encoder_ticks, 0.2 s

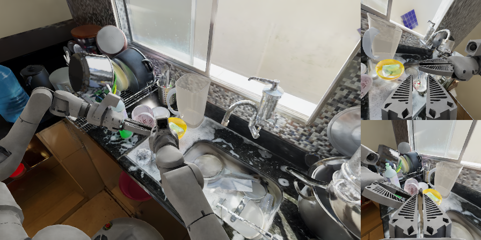R joints -16 -69 -50 -141 75 -32 -15, 486 45 330, 54 70 -47, 79 -62 0, 15. L joints 64 20 -21 -142 -55 78 -20, 449 78 316, 56 -72 -42, -54 -70 47, 48. Camera 116 -378 930, 54 46 -71, 65 -76 0
1865,1262,1474,438,2900,1685,1876,15,2771,2272,1810,437,1428,2938,1825,48

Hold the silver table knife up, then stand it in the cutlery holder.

1848,1271,1493,436,2898,1673,1872,12,2771,2272,1810,437,1428,2938,1826,48
